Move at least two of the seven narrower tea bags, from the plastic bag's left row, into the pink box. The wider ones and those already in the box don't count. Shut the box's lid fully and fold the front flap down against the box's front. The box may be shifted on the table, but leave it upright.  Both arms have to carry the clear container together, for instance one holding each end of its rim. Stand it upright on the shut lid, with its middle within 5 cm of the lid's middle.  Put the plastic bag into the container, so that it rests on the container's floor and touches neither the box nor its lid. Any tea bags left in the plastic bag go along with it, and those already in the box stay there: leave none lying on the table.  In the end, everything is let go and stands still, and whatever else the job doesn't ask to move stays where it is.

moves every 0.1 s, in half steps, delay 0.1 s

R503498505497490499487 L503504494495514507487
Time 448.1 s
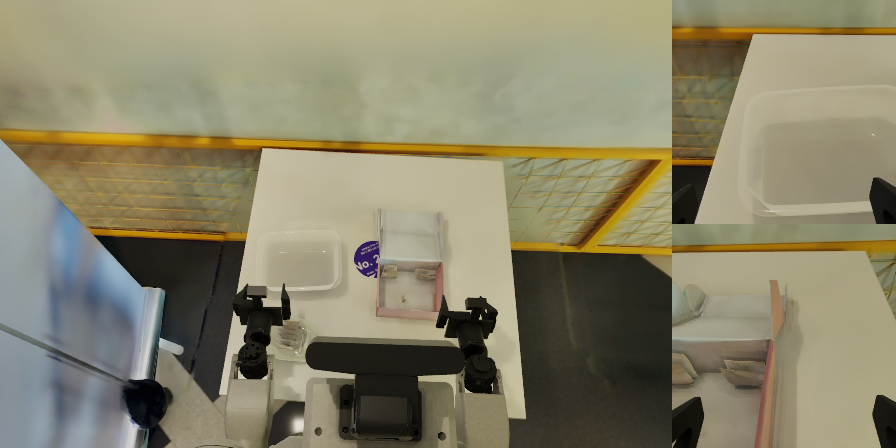C562 R574804357500537593600505498086e564791200 L452803366503535594600502496087e448792207

R505498513495480496487 L509506486489528513487
R512494519494476494493 L506506481487536518493
R516490521496476493500 L500504482490534519500
R509494520494476494488 L501508481490534519488
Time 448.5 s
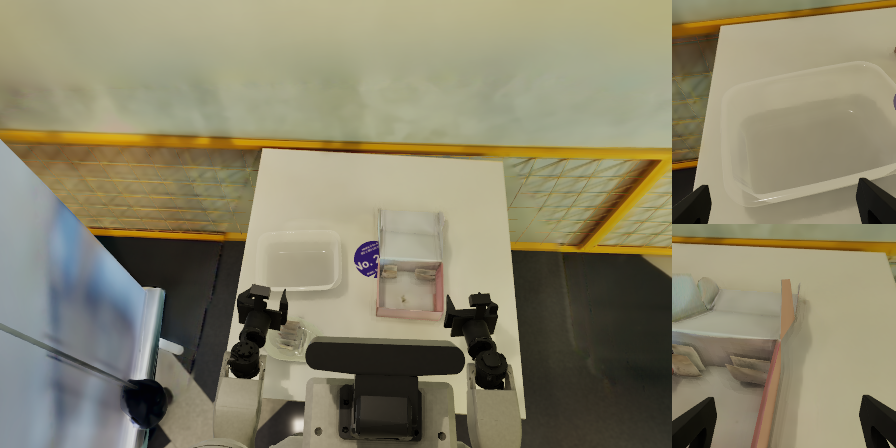C562 R575802360487540591599502513073e574792203 L454804363521543588596509473073e434790209

R509496518494476492488 L504510482487536518488
R510496519494476492493 L504508482487536518493
R512494519494476494500 L502506483488536520500
R512494519494476494488 L502506483490534519488
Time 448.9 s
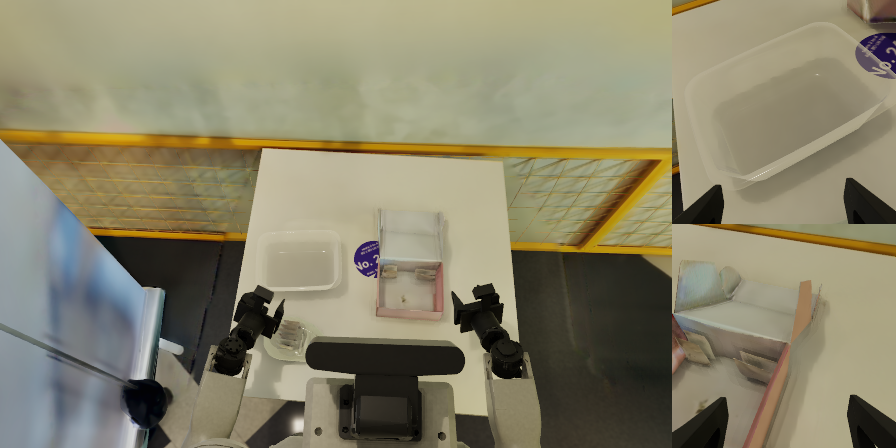C562 R576801362475543587596500527063e587792207 L455806360534553578586515452063e416786212

R512494519494476494488 L502506483490534519488
R512496519494476494493 L507506483487536518494
R515496519494476492500 L505506484488536520500
R515496519494476492488 L502504487490536519489
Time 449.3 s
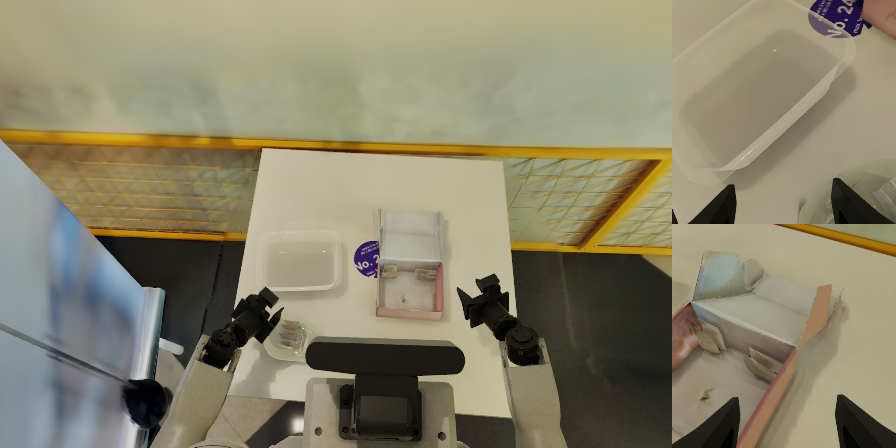C562 R578800365462547580590499543050e601790214 L457807356545563563570519431050e399779219

R515494519494476494488 L501508486490536519489
R515494519494476494493 L501508486490534519494
R515494519494476492500 L500508487490534519500
R512494519494476494488 L501506488489534517486
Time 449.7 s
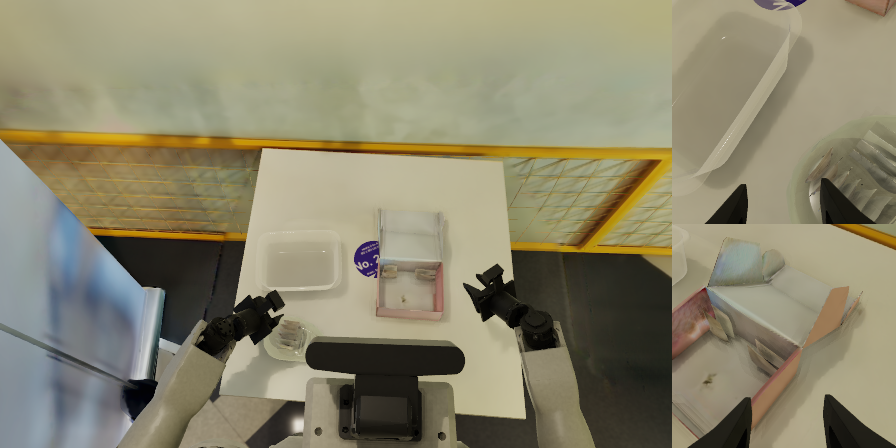C562 R580800368452552571582498557037e614786222 L459810352551573545549519415038e384771230

R512492519494476494488 L499506489490536519486
R514494518494478494493 L498504492490536519493
R515494519496478493500 L498504492491534518500
R515494519496476493488 L497504495491534518500
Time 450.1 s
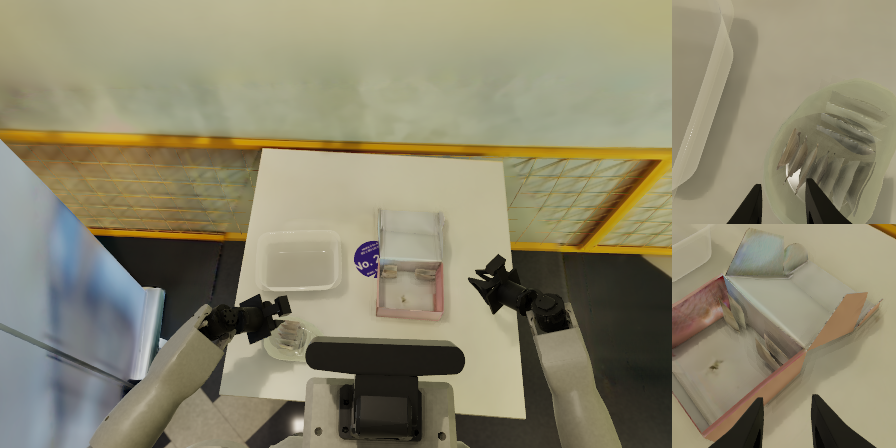C562 R582798371441555559570498572022e626780232 L460812347551583523521514403023e374762245

R515494519494476492488e558462553 L498506492491534518500
R517492520494478494493 L497506495491534518500
R520488521496478493500 L496504497491534518500
R520492521496478493487 L498508496491534516500
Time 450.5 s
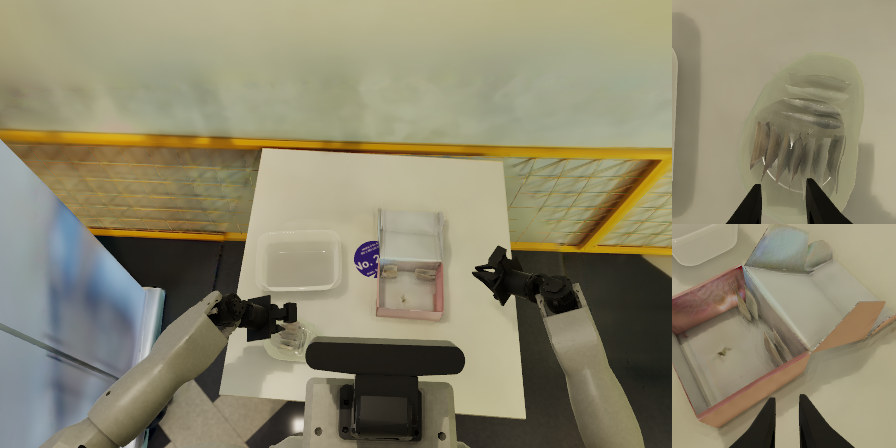C562 R583797373434559546557499582007e635774241 L461815343545589503495506400023e371759256

R517494518494476492487 L501510497491534516500
R517492518496484493500 L500514504497520511500
R517490518500490496500 L499514512502508504500
R510496511498494496500 L499518503
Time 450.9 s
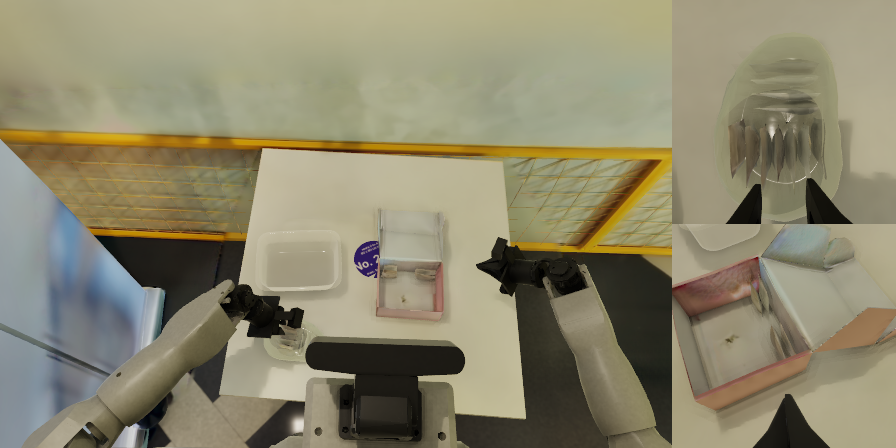C562 R585795376431561538547499588000e639770248 L461818344539592495482503402023e371759263

R506504503496494497500 L501520497498504501500
R504502503496494497500 L503518496
R507502505498494496500 L501518497499504503500
R509498509498494496500 L500516500
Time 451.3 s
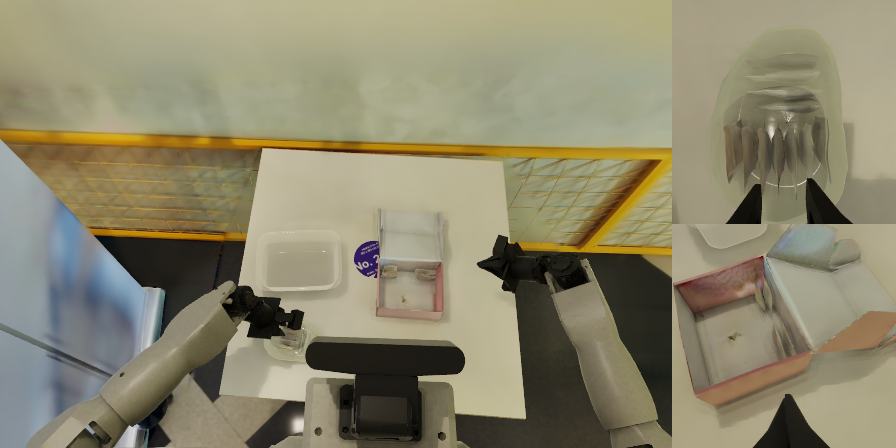C562 R585796376430562534544500590000e640769250 L461821343538592494480501402023e372760263

R508498507 L502510499
R506500503 L502504499
R504502500
R503504501
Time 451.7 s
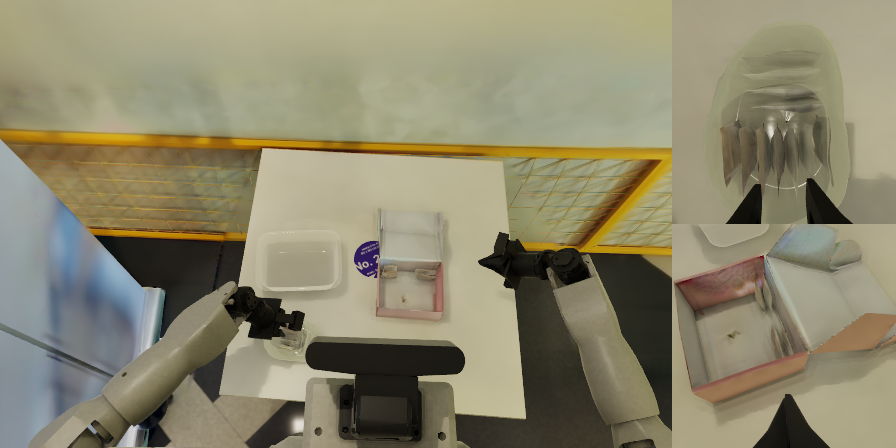C562 R586795377429563533543500590000e641768252 L461822343537593493479501402023e372760263

hold
hold
hold
hold
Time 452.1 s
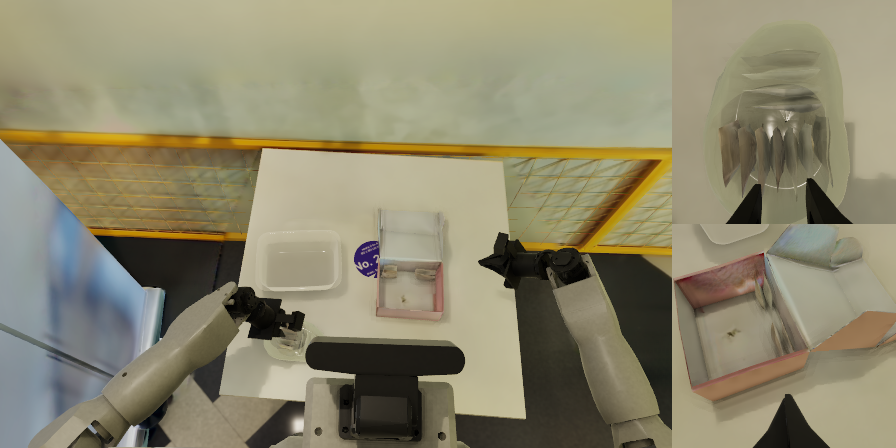C562 R586796377430563533542500591000e641768252 L461822343537593493479501402023e373761263

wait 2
L508520511498494501500
L515540524498486501500
L514542518499488498500
L509534504
L502530499
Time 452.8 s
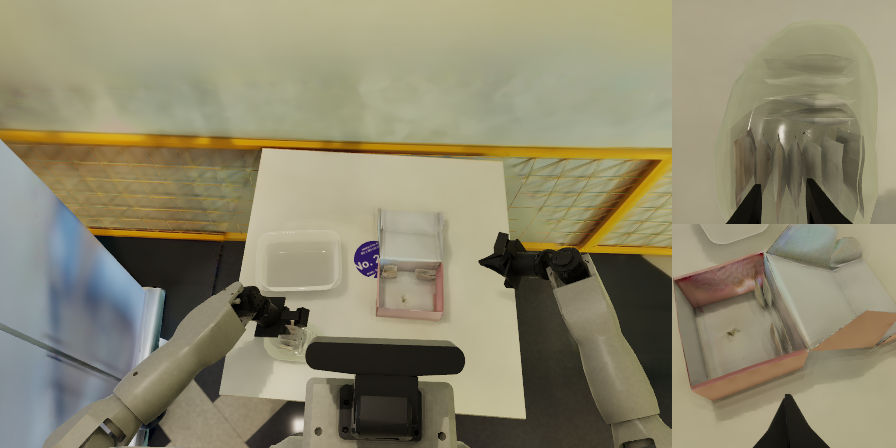C562 R586796377430563533542500591000e641768252 L464829346538592495485501401023e377766264

L496532500
L496534497
L502532495
L500524496498500501495
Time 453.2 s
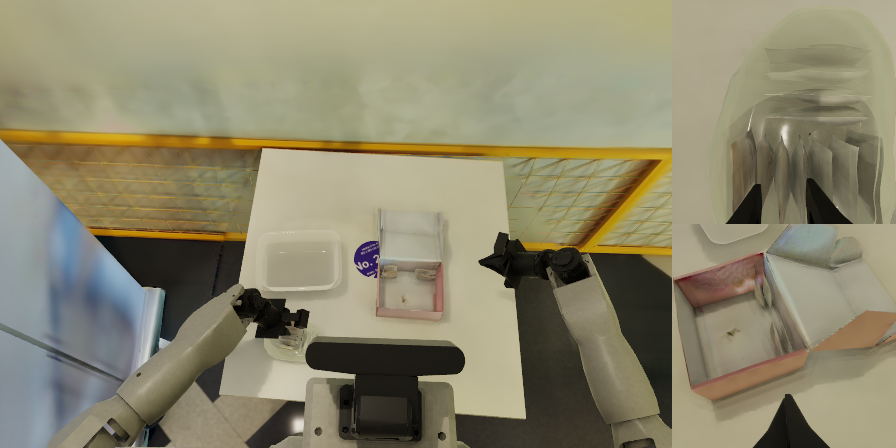C562 R586796377430563533542500591000e641768252 L464833347539592496484502401023e378767264

L497520495499498503495
L496520493497498504494
L494520489497498504494
L494520489497500504494
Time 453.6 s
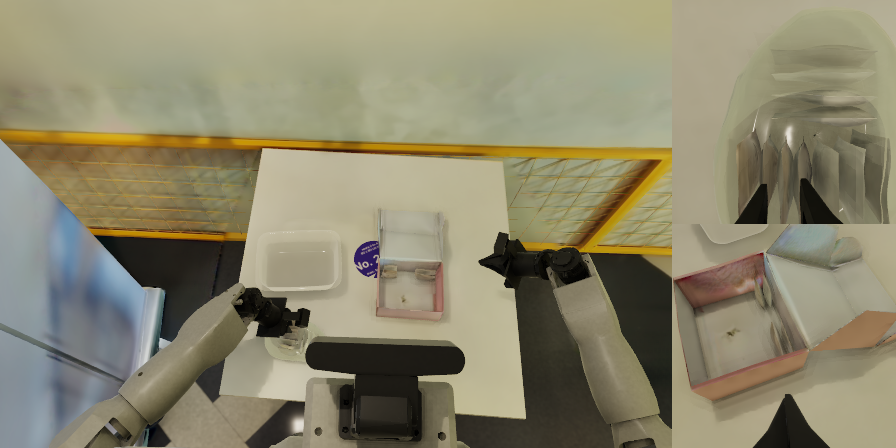C562 R586796377430563533542500591000e641768252 L464833348539592497485503401014e378767264

L493520488496500502495
L493520488496500502495
L493520486495498503495
L492520484495498503495
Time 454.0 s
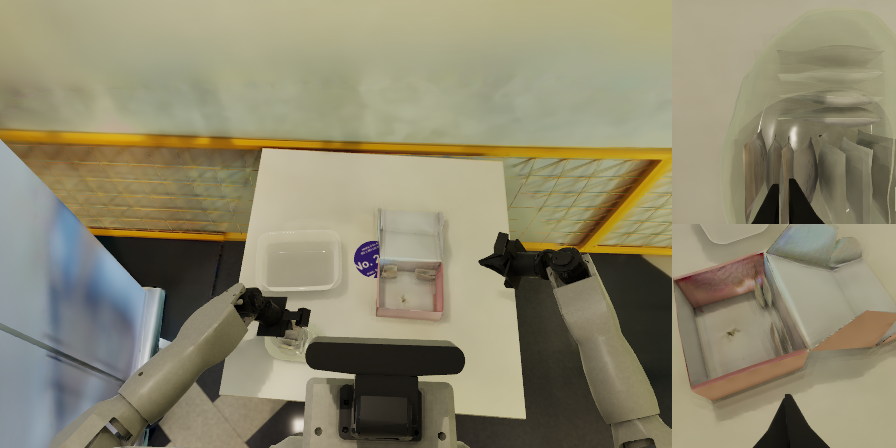C562 R586796377430563533542500591000e641768252 L464833348539592498484504401003e379767264

L492520484495498503500
L492520484495498503500
L492520484495500503500
L493520483495500503500
L493500483495498503507
L492478484495498503500
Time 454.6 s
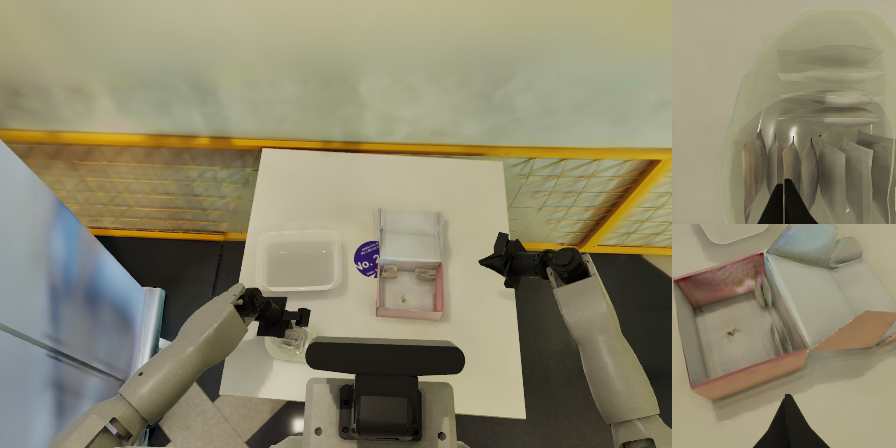C562 R586796377430563533542500591000e641768252 L464833347538592496485502401002e378766264

L493446488
L494420497
L495402503
L494398506
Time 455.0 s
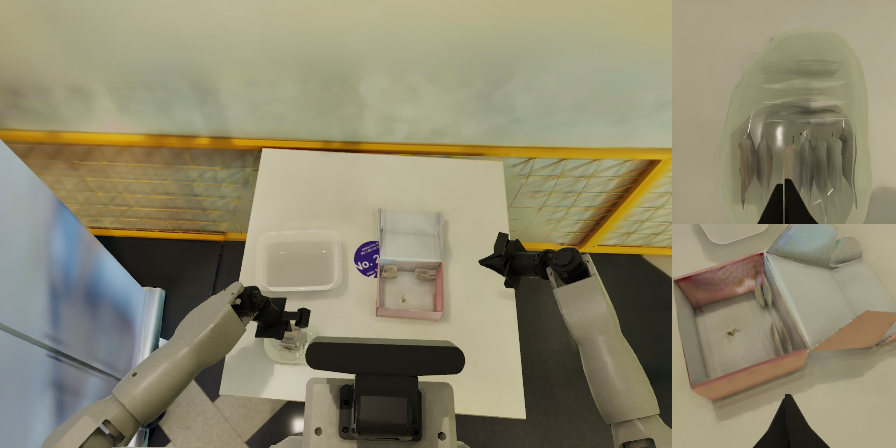C562 R586796377430563533542500591000e641768252 L464818345538592494485500401002e375763265

L495436503
L495476503
L496502500
L496504497
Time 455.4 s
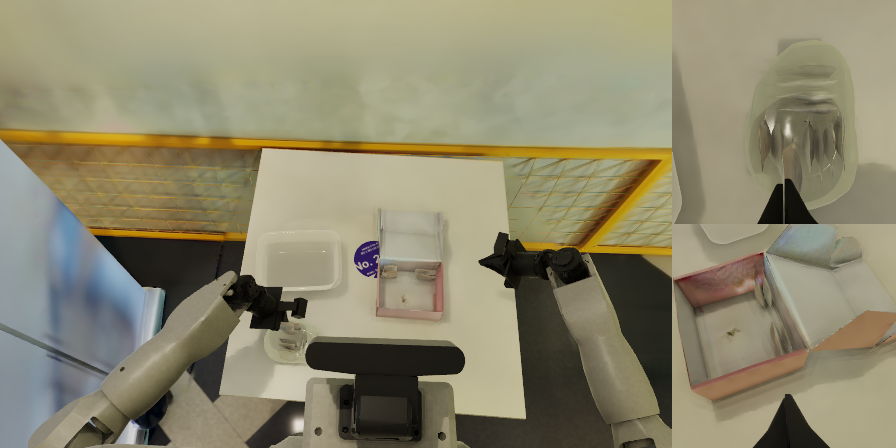C562 R586796377430563533542500591000e641768252 L463811346538593496485502401002e373760266

L498502496
hold
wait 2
L528496510
L556492520
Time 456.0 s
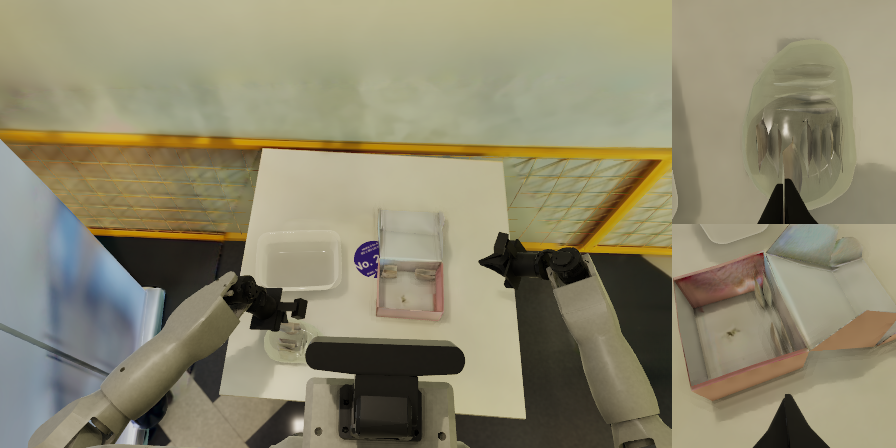C562 R586796377430563533542500591000e641768252 L465813345536593494486499401002e376763269

L578484529
L582476536
L577480534504498498500
L576484532
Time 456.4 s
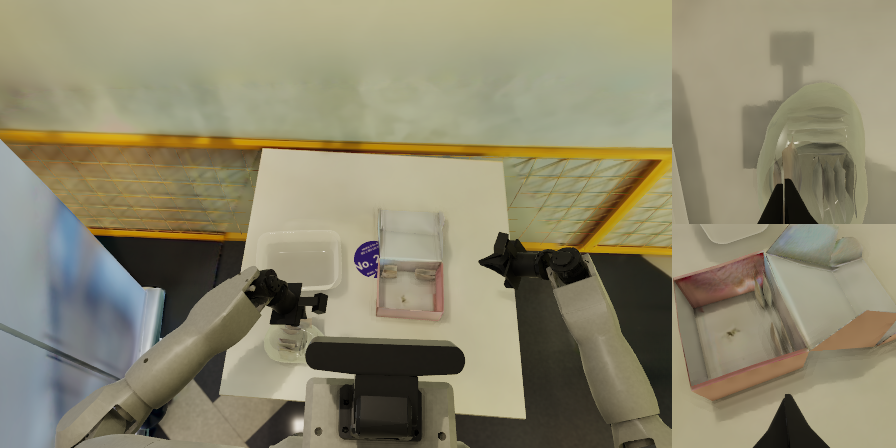C562 R586796377430563533542500591000e641768252 L480811350537593495486500401002e384769277

L578486531
L578486531
L577486534502498499500
L578488531
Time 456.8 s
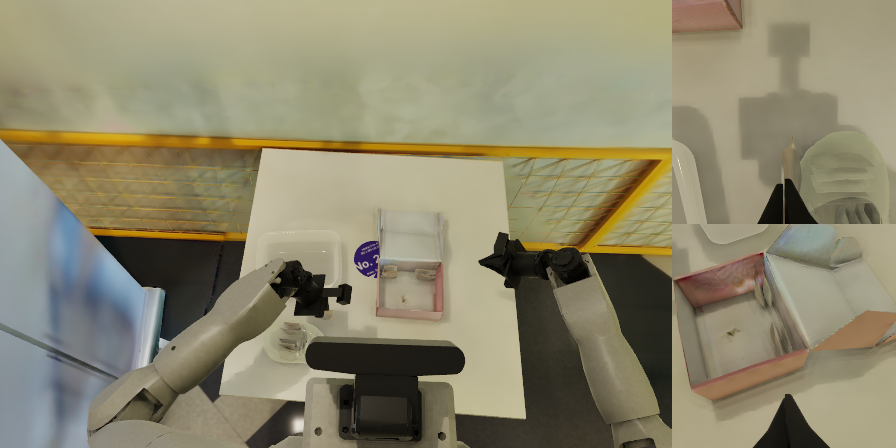C562 R586796377430563533542500591000e641768252 L494810355537593495487500401002e395775286

L578490531
L578490529
L577490530501498497500
L577490530
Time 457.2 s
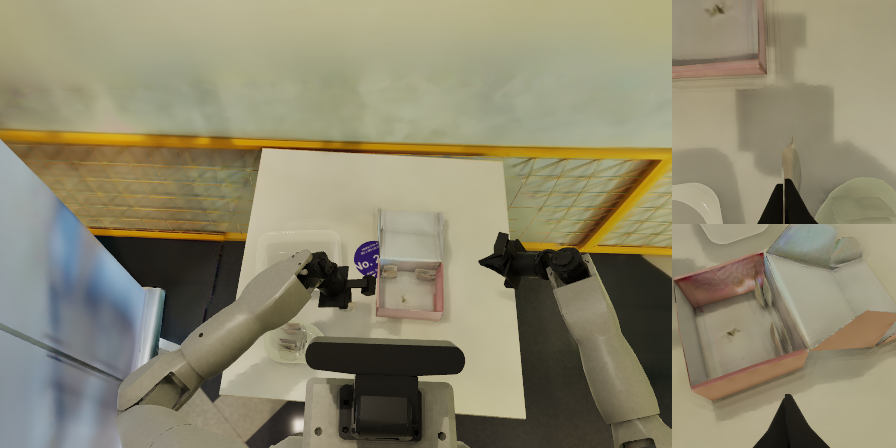C562 R586796377430563533542500591000e641768252 L508809360537593496488500401002e407778294

L578492529
L578492529
L578490529
L577492530502498499500
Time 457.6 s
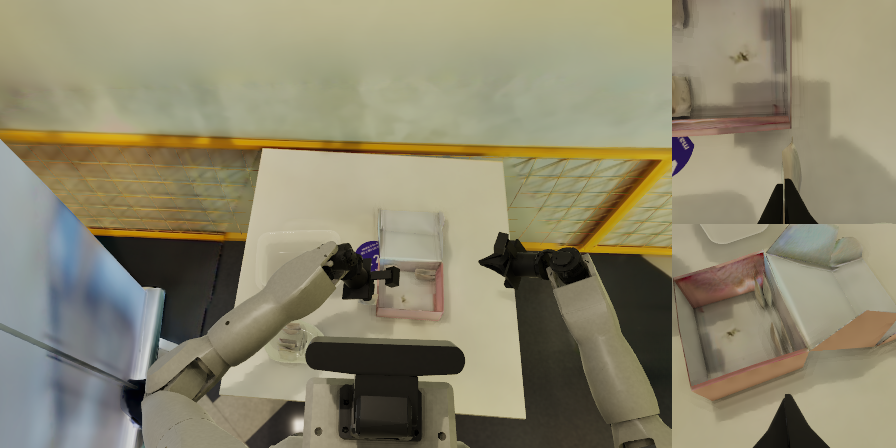C562 R586796377430563533542500591000e641768252 L522809365537593496489500401002e419780302

L578492527
L579494526
L580492528
L566516526
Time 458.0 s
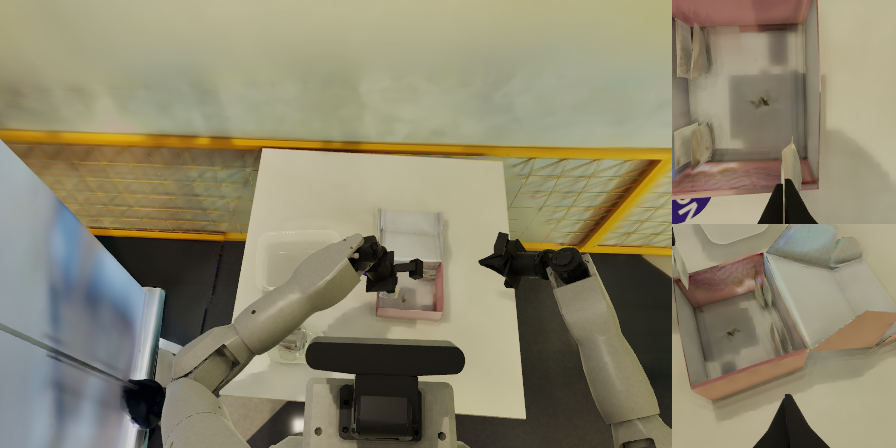C562 R586796377430563533542500591000e641768252 L536809370538593496490500401002e431782306

L554540521502498499500e568522491
L536544513e555524480
L520560496
L511564494
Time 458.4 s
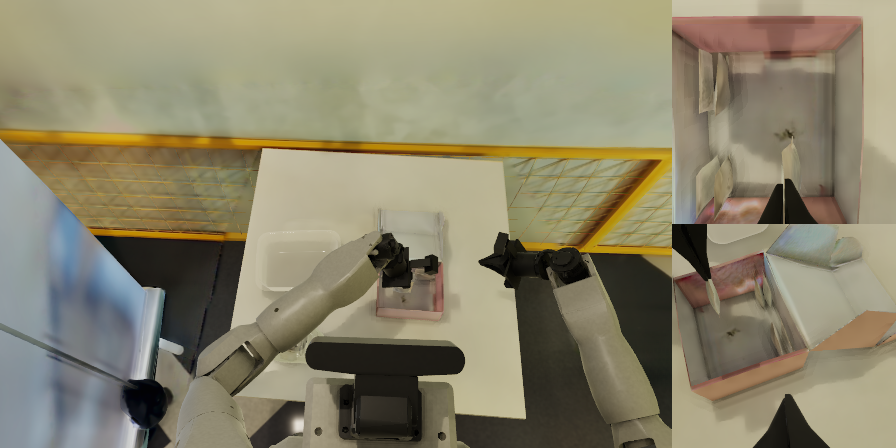C562 R586796377430563533542500591000e641768252 L543817372537593497490501400002e439784306

L503558496
L498556496
L500550500e526522468
L501542502e529520469
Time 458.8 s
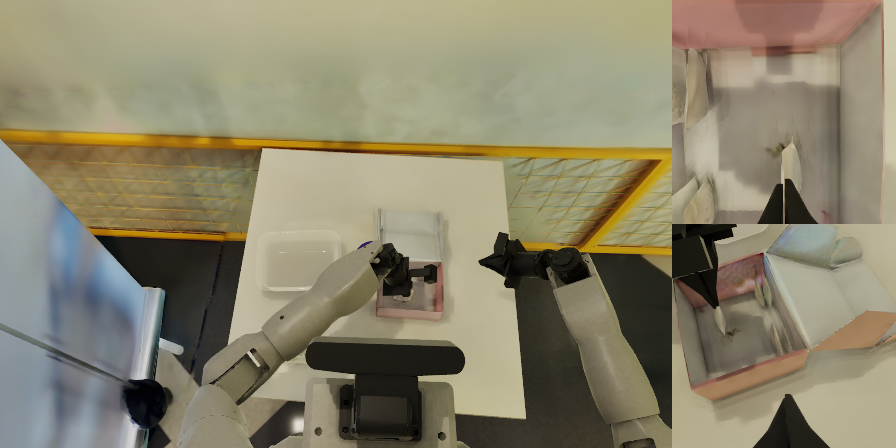C562 R586796377430563533542500591000e641768252 L541830373537593498491501400002e443788301

L510538493
L512520489497502499524
L505506497500500500524
L503498501500500500514
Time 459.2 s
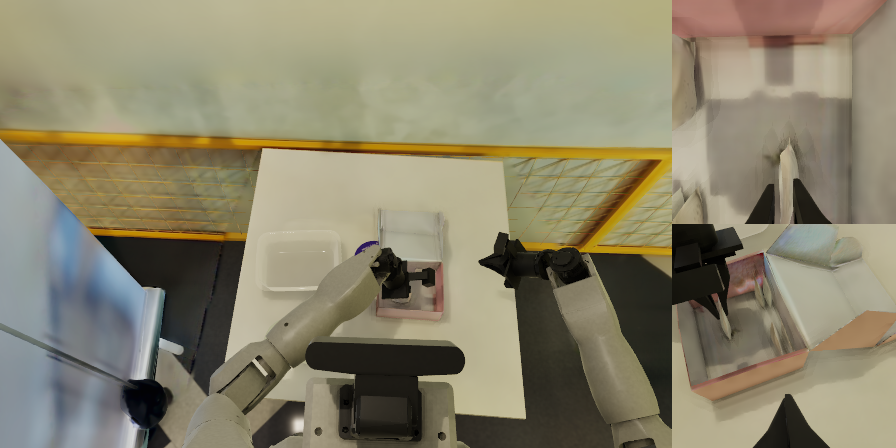C562 R586796377430563533542500591000e641768252 L542834372537593497491500400024e445790298

L501498502
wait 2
L501470502
L500444500
L488416504
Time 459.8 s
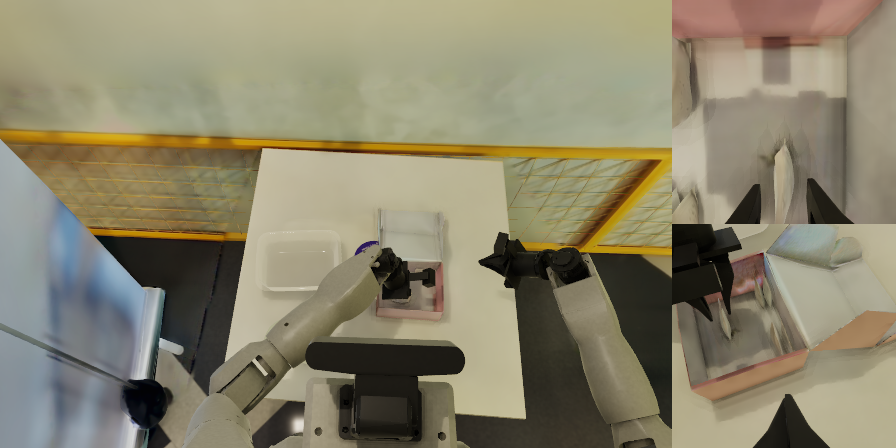C562 R586796377430563533542500591000e641768252 L543829370538593495491499400024e444789299

L475404504e474486519
L474442507e480494509
L487480509
L496506500
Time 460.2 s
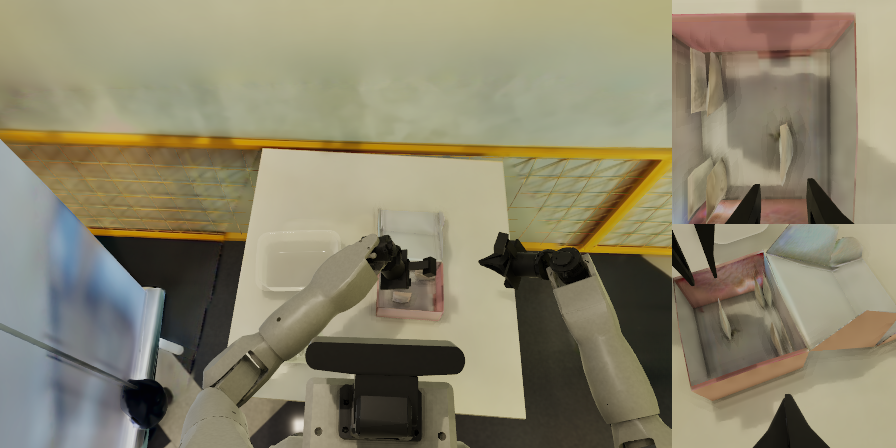C562 R586796377430563533542500591000e641768252 L540816372538593498491501400024e442787302

L497508495
L496504497
L497502499
hold
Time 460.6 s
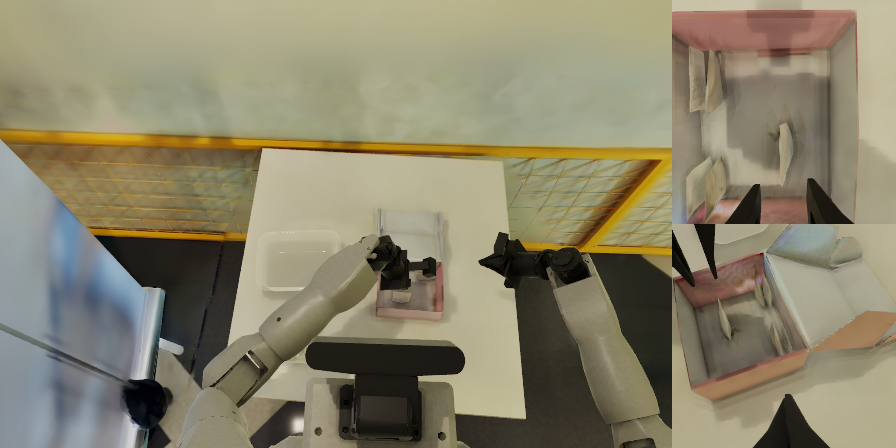C562 R586796377430563533542500591000e641768252 L540816372537593497491501400024e440787301

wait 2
L472500490
L442498481
L422502473
L441504486
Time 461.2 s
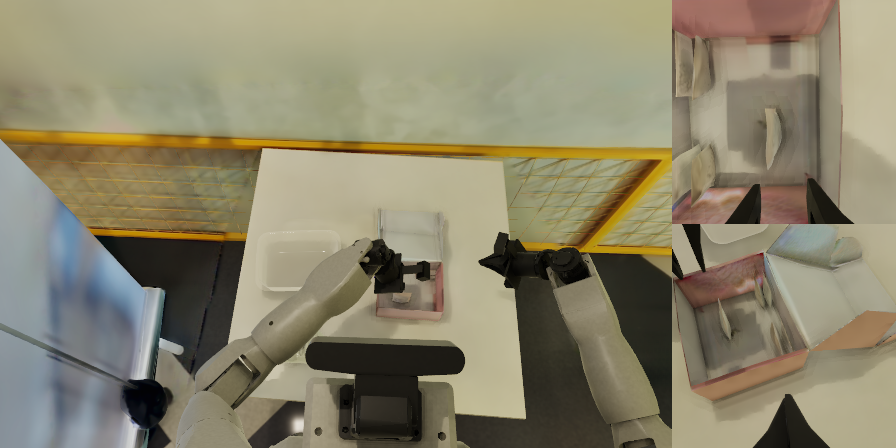C562 R586796377430563533542500591000e641768252 L532816368538593497490501400024e435788298

L447502485500502500500
L443496478
L431494473
L444504484
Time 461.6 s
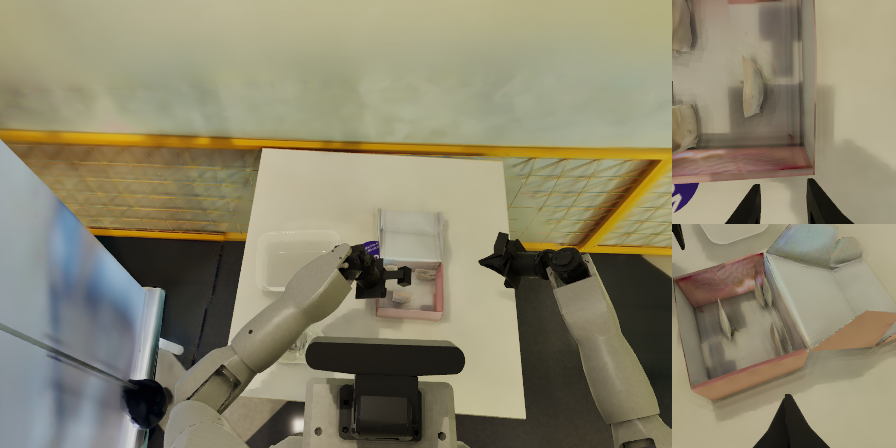C562 R586796377430563533542500591000e641768252 L521816365538592497489501401024e426788293

L444504484
L441498479
L431494473
L444502484
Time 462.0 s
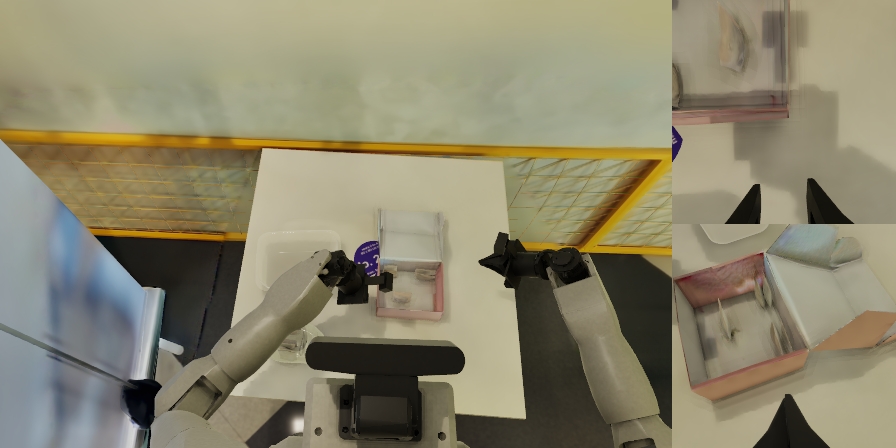C562 R586796377430563533542500591000e641768252 L510815361538592497489501401024e416786288

L444504484
L441498479502502499500e441480475
L432496470e430474467
L439504483
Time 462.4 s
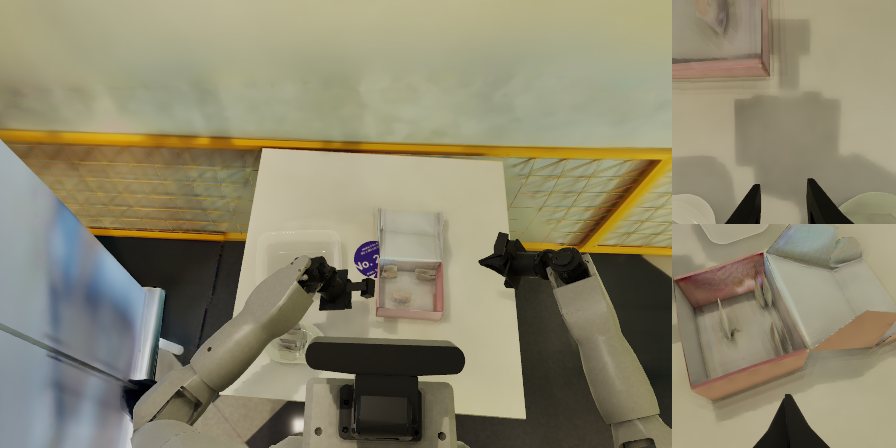C562 R586796377430563533542500591000e641768252 L500815356539592496488500401024e406784282

L440502489
L443496483
L433496472500504500500
L445504482
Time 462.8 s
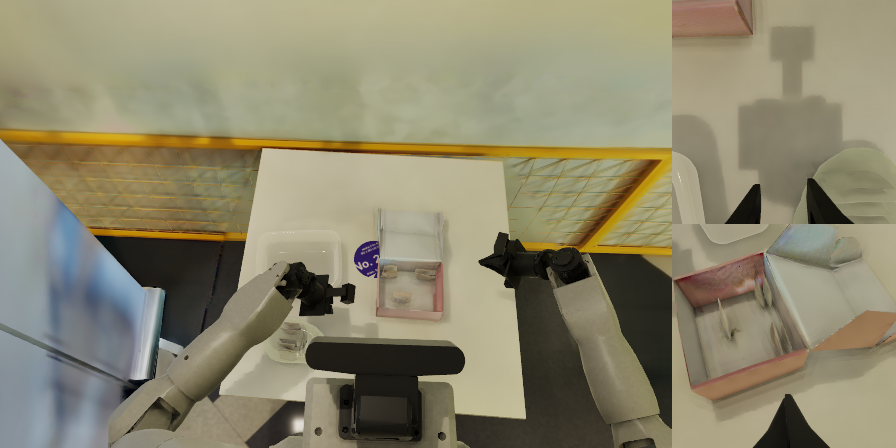C562 R586796377430563533542500591000e641768252 L486815353538593496488501401024e396779275

L446504483
L442498481
L430498471e439458462
L444504480e451464476
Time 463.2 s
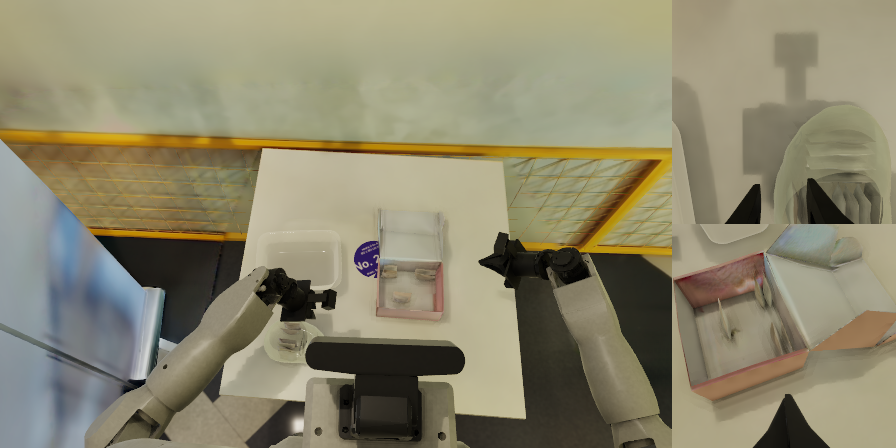C562 R586796377430563533542500591000e641768252 L477815350539592497488501401024e388775270

L446516483
L454520486
L455524483
L460524480
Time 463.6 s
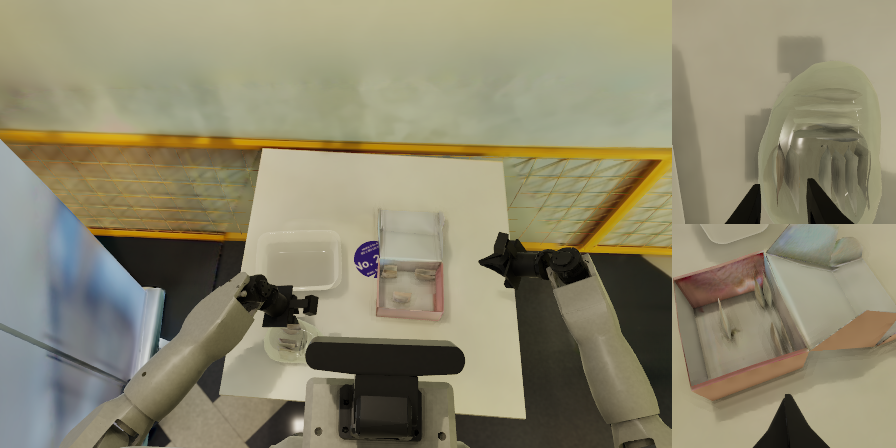C562 R586796377430563533542500591000e641768252 L466819347538593496488501401024e381770264

L481524490
L495526498
L499524503
L501520502
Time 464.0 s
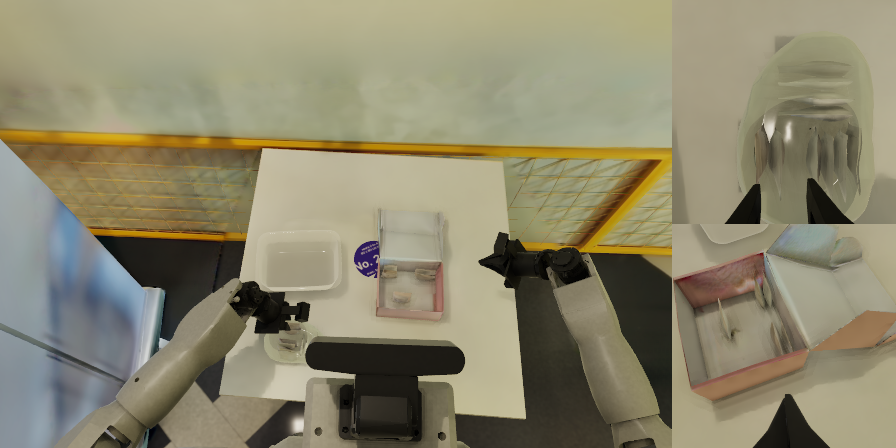C562 R586796377430563533542500591000e641768252 L464823347537593497489501401024e380769261

L504518498
L504516500
L503516501
L504516500
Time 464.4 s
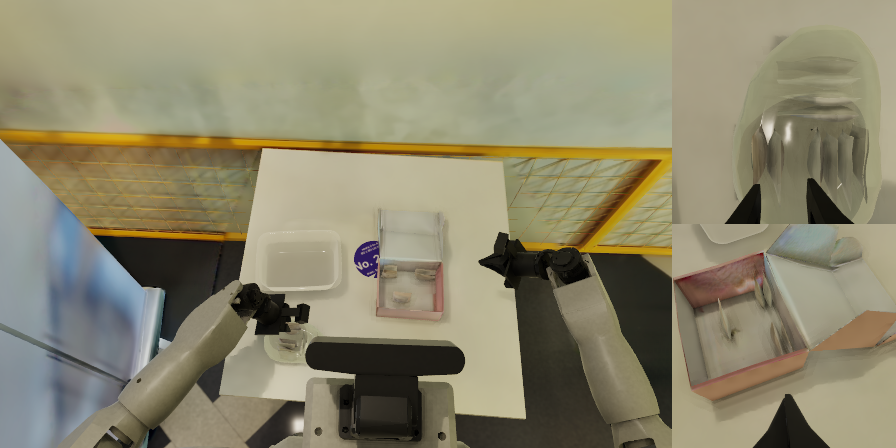C562 R586796377430563533542500591000e641768252 L464826347537593496488501401024e380770261

L504512500
L503506501
hold
hold
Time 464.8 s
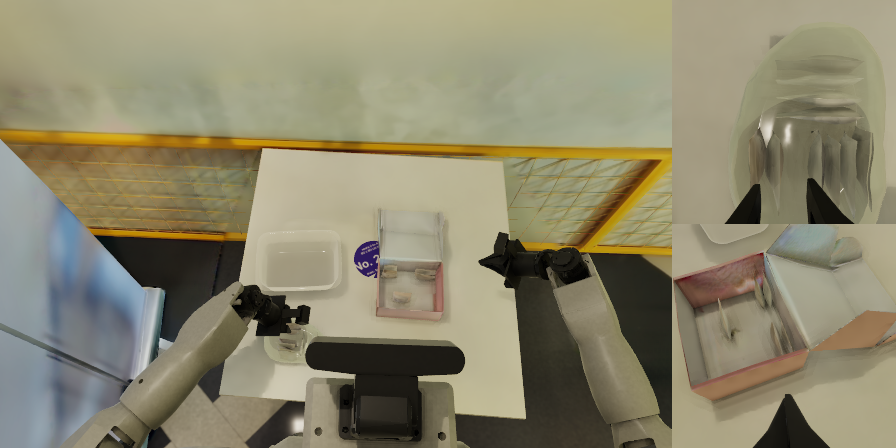C562 R586796377430563533542500591000e641768252 L464827347538593497488501401024e381770260

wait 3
L502504499
L502508495
L502518495
L500524496
L501528497
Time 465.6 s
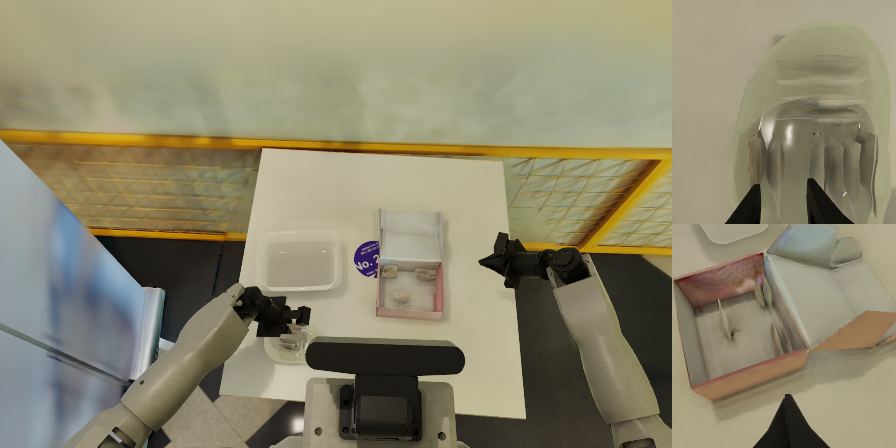C562 R586796377430563533542500591000e641768252 L464829346537593497488502401024e382771260

L501528497
L501528497
L501528497
L501518497497502499495
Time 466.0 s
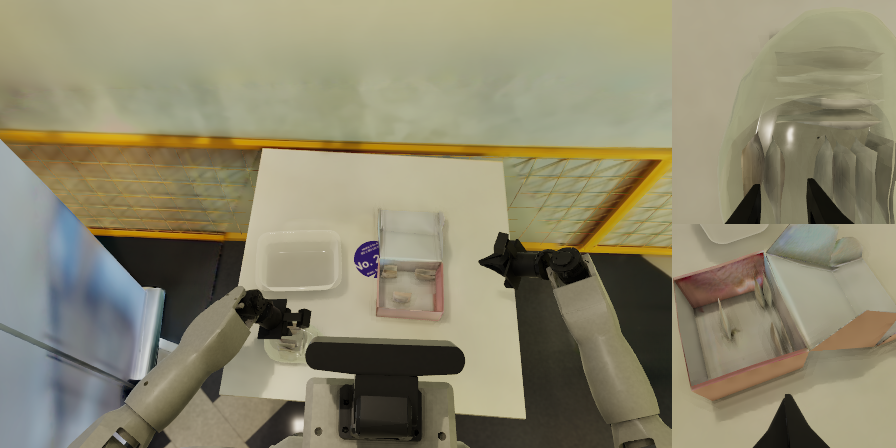C562 R586796377430563533542500591000e641768252 L464835346538593497488501401023e383772259

L501506497497502499495
L502500499500500500494
L502498499500500500494
L502498499500500500494
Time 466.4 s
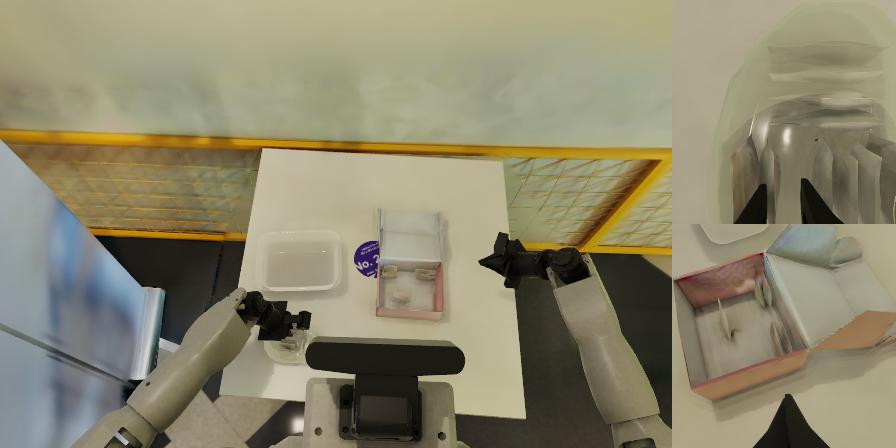C562 R586796377430563533542500591000e641768252 L464836346538593496488501401014e383773259

L500498500500500500495
L500500500500500500495
L500500500500500500495
L500500500500500500495
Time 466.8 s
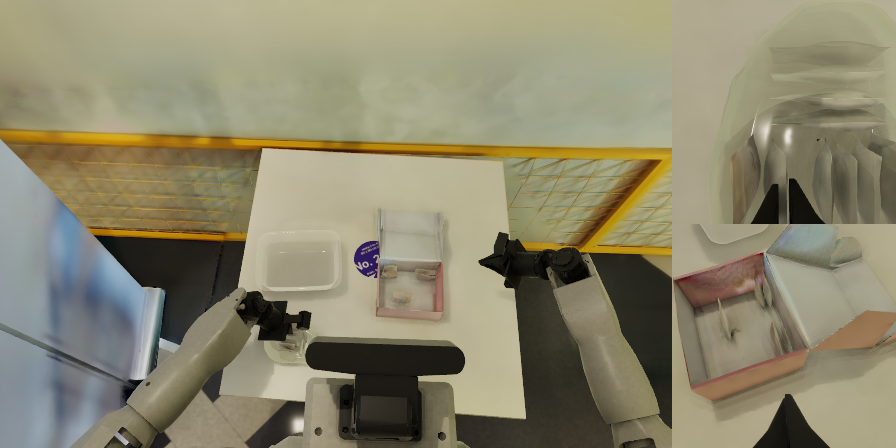C562 R586796377430563533542500591000e641768252 L464836346538593496488501401003e383773259

hold
hold
hold
L499480498500500500507
L499460498
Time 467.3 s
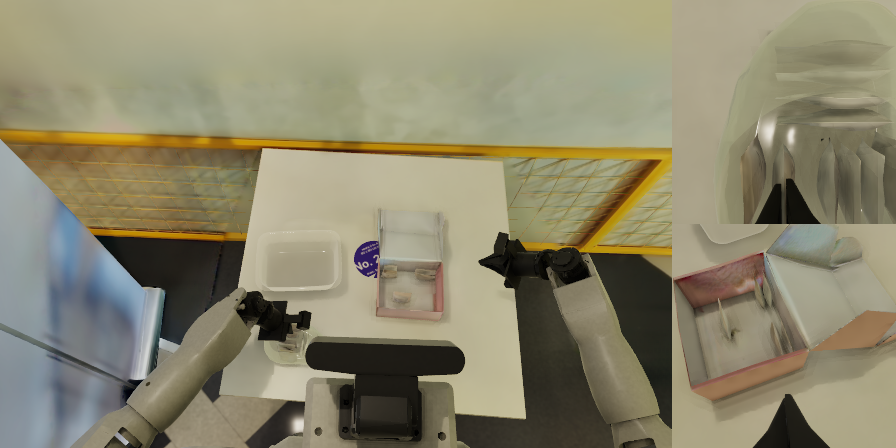C562 R586796377430563533542500591000e641768252 L465834345538592495488500401003e382772259

L502432499
L496414505
L494402506
L495396507
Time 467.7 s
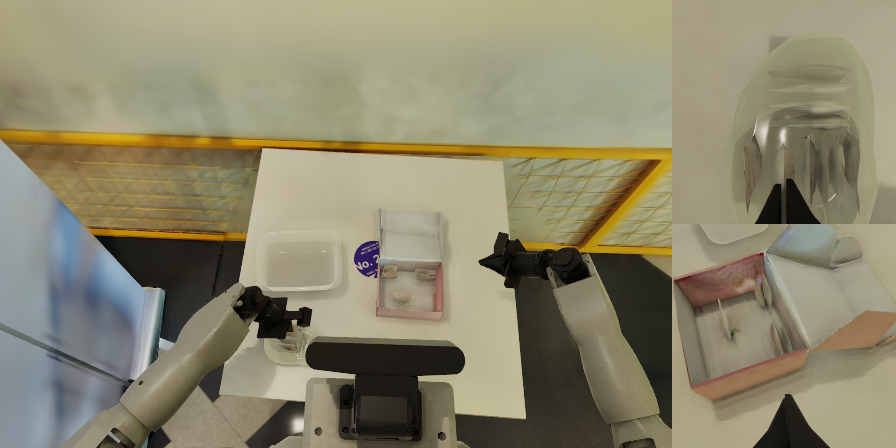C562 R586796377430563533542500591000e641768252 L465818345538592495488499401003e380769261

L497436506
L498476505
L496502502
L499504498
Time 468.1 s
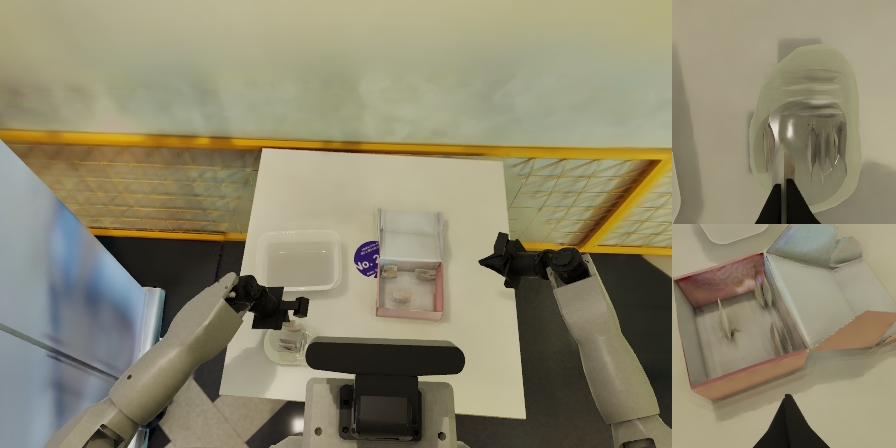C562 R586796377430563533542500591000e641768252 L464811346538593496487501401003e377766263

hold
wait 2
R500506504 L527500513
R500514509501498502500 L553500524
R499518512 L578492536
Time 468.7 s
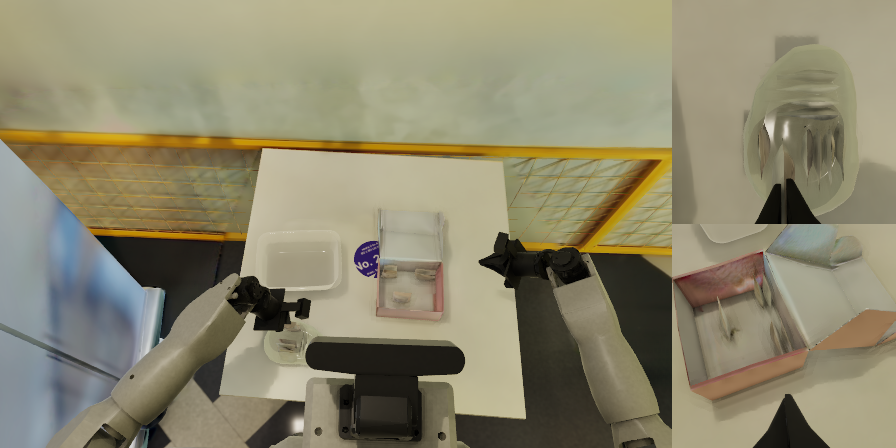C562 R586797378430563532542500591000e640768253 L470814347537593494488499401003e381769266

R500510509 L553486531
R496508509502500504500 L548486531
R497512511 L553494528
R498516513 L569496536
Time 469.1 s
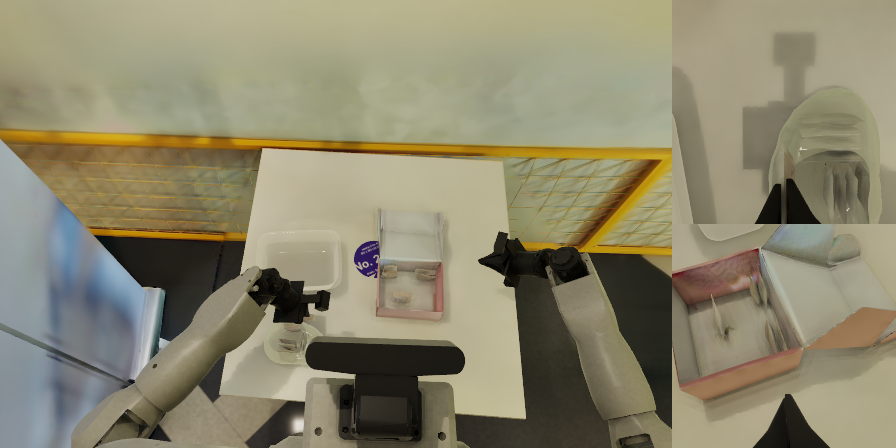C562 R587799380429562533542500591000e639769254 L478814351536593495488499401003e388774273

R496510509 L556486529
R497508511502498504500 L551488527501498497500e529508541
R498510513 L553494528e534508548
R498518513 L565494538
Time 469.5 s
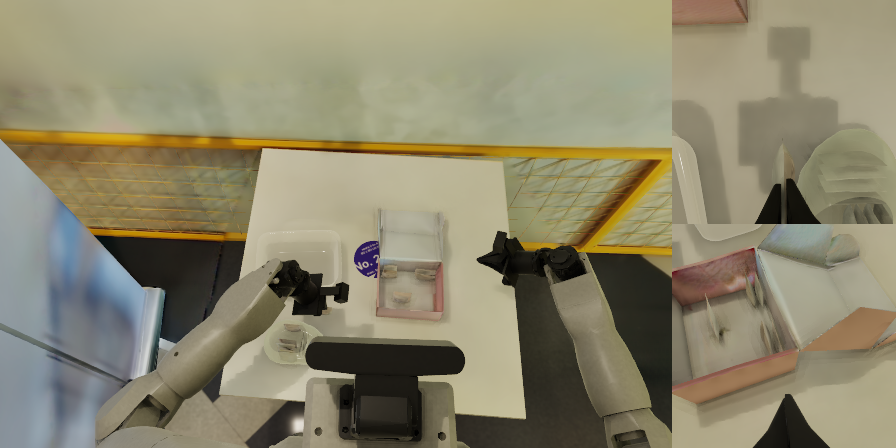C562 R587801382428561533541500591000e638771255 L489814355537593494489498401003e396777281

R495512507 L552486529
R498510508502500504500 L553486527
R499512512 L557494526
R498516513500498504500 L567498532
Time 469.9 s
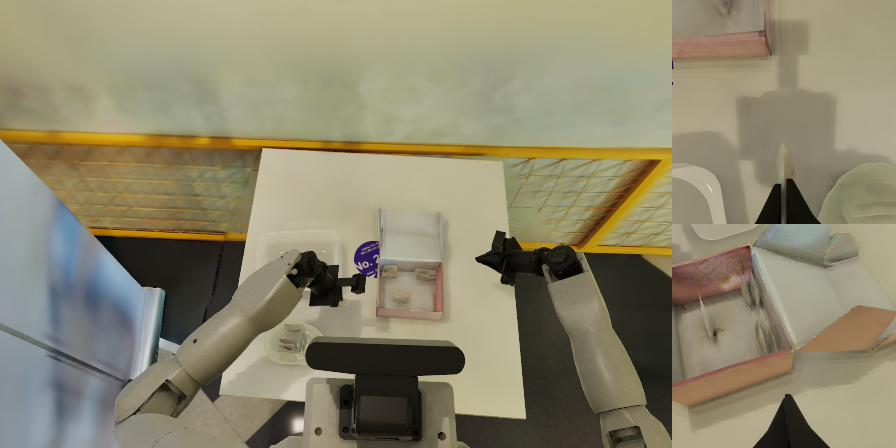C562 R586805384427560533541500591000e636772257 L501813361537593495489499401003e405780289

R496510509 L556488525
R497508511 L553484527
R498510513502500504500 L558492528502498499500
R498516513 L568498534
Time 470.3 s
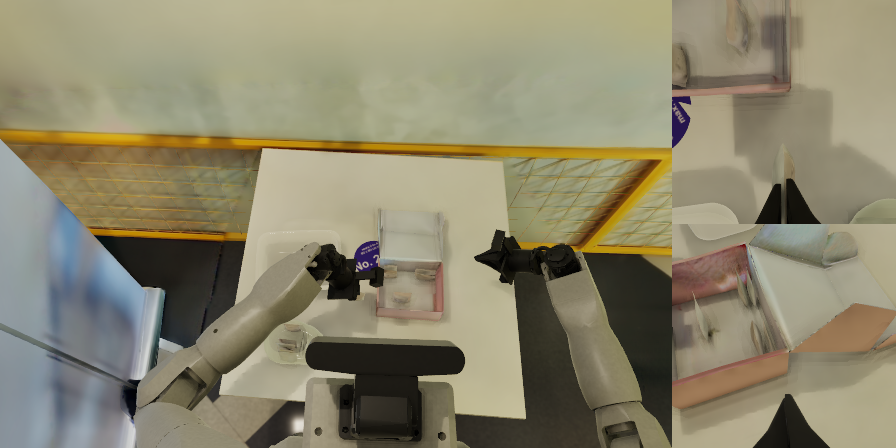C562 R587806385426559532540500592000e635773259 L509813366537593496490499401003e413782295

R495512507 L554490521
R495512507501498502500 L554488521
R497512511 L556494529
R499514514502500504500 L568494539
